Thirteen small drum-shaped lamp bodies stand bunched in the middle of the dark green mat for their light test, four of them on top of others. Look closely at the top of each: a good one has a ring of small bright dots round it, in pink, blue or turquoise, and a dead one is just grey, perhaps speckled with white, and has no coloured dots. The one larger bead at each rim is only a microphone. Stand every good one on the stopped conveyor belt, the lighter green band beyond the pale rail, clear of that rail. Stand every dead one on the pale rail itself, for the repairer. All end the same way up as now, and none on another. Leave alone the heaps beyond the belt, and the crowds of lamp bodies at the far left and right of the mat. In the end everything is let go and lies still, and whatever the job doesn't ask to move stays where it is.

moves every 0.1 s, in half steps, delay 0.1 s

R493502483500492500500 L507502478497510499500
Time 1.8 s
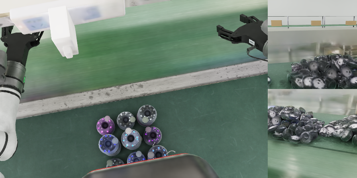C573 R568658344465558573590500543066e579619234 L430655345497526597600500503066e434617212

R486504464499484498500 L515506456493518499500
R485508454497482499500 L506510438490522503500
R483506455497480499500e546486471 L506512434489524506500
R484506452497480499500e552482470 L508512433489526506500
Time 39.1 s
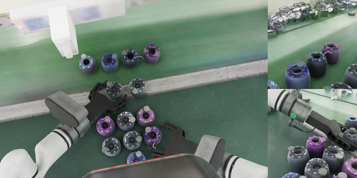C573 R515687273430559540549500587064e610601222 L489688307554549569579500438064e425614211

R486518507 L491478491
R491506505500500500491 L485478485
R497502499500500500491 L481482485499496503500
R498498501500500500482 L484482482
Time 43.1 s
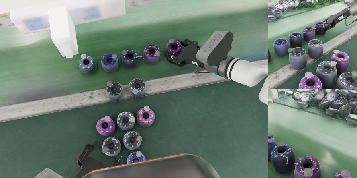C573 R533691341440559554567500574052e596597269 L484678263543559569585501447064e427596169

hold
hold
hold
hold
R499500498500500500514 L504518507
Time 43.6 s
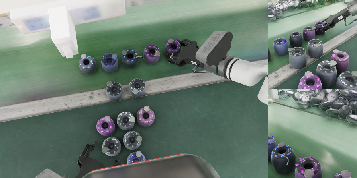C573 R532691341440559554567500574052e596597269 L484678262543559569585500447064e428597169

R499500498500500500514 L507536514
R500500500500500500511 L512542519
L516538521
R513488491 L511528517
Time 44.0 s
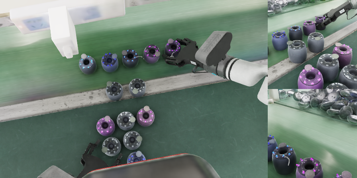C573 R532691341440559554567500574064e598596269 L485687265542560568585501447064e432601171

R521476480 L509516513
R531470477499500498500 L506506508501500497491
R532470474499498498500 L503502505502500499491
R523468470499496498500 L501500502500500500482
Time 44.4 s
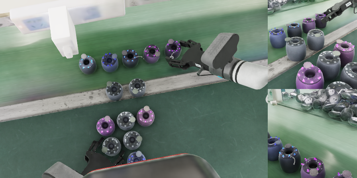C573 R534686337439559553566501575064e603593267 L486689266543559569585500447060e434604173

R517470468500494496500 L500500500500500500482
R507472465498492496500 L495480487500500500482
R503476462498490496500 L489462474500500500482
R495482460498488496500 L482450469497500499491
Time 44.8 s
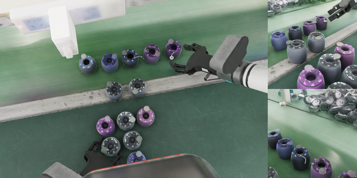C573 R535679329436560548561500579064e610587264 L486685265543558569585501447051e432601171

R491486457498488496500 L473448474498500501491
R487486457498486496500e515486490 L470450500498500501491
R487488457498486496500 L469456518
R486492460503486496500 L470464543
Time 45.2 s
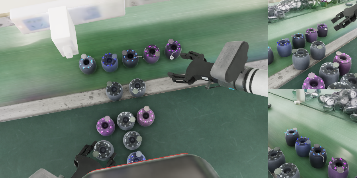C573 R532676320433562541553501585064e613583263 L481674265543558569585499448051e423595171

R484494456501486497500 L473474552
R483496455498486496500 L478484561
R482496457498486496500 L481490564
R481496460501488497500 L482498566
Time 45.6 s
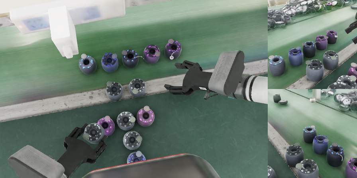C573 R528675311430563534545501590064e615582262 L476670277543559569585499448051e411595183

R480498458501488497500 L483504567
R481500456498488496500 L483510567
R481502456498486496500 L485516566
R480502458501488497500 L491524557
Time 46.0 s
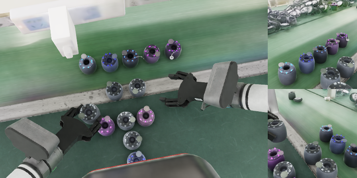C573 R523675302429565528536500593064e615581263 L472673289542559568585500447051e406598196

R480502458501488497500 L499524550
R476506454499488498500 L503532541
R475508457499490498500 L502534535
R478508462499492498500 L505530527
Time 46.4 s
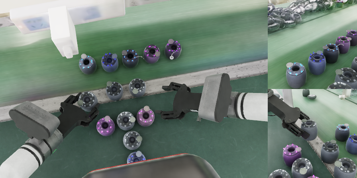C573 R519676293428566522529499596064e614582262 L471680298542559568585500447051e408602204

R482508469499494498500 L507522521
R485510476 L507518517
R485508481499496498500 L506514512
R488506486e495506503 L504512512
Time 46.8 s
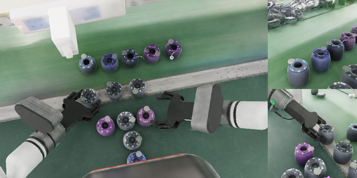C573 R516677288428567520526500597064e613585262 L471685301543559568585500447051e411605207

R490502489 L505508509
R491504491 L505508509
R491506491 L505508509
R488506490500498500500 L503510510
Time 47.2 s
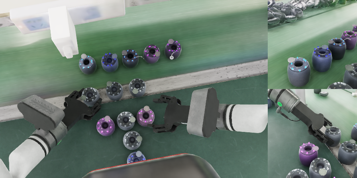C573 R514678287428567519525499597064e613586261 L471687302543559568585500447051e413606208

R492506493 L504506507
R496504497 L505502504
hold
hold
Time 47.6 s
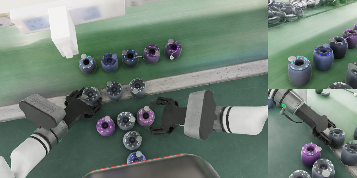C573 R513679286428567518524500597064e612588261 L471688303543559569585500447051e414607209

hold
hold
R494518501 L501498502500500500515
R486536503 L500500500500500500514
R479542502 L500500500500500500511
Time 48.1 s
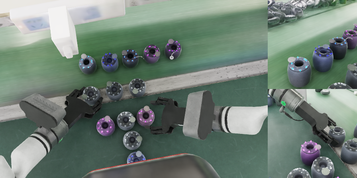C573 R513683286429568519525499597064e610590261 L472688304543559569585500447062e414607209

R476540501
R480530501 L493488490
R486520498 L488474481502498499500
R490506498499500503491 L483472475
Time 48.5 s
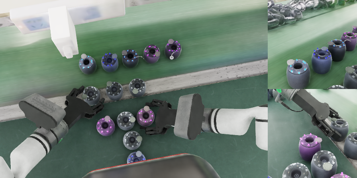C573 R510689287428567518524499597064e606595262 L472686303544558569585500447064e413606208

R496502497498500501491 L483474473501498502500
R498498501500500500482 L491474471502500499500
R501500502500500500482 L494478467502502499500
R513482507500502500482 L500478466504502498500
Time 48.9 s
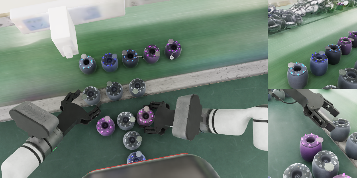C573 R509690287428567518524500597052e606595262 L470680298544556570585500447064e410603201

R525462514500504500482 L505478466
R537456528500508500491 L510482463504502498500
R546460537500510500491 L510486463504504498500
R546466544500512500491 L512488462504504498500
